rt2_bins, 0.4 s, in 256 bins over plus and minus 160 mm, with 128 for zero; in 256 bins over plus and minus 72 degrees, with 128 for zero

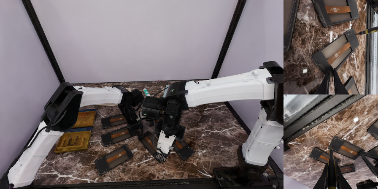R 125 -131 109, 0 -2 -100, 51 86 -2, 15. L 231 -32 23, -42 -39 -82, -89 0 46, 4. Camera -183 1 622, 77 -7 -63, -10 -99 -1

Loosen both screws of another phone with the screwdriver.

0 128 129 152 128 129 142 255 129 128 128 128 128 128 247
